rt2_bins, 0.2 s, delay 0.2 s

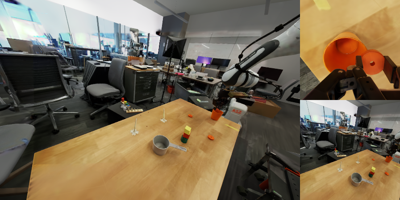R 523 -323 116, 2 -2 -100, 46 89 -1, 36. Camera 385 557 452, 66 -61 -44, -63 -77 12

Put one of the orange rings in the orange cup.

0 128 127 124 129 128 128 254
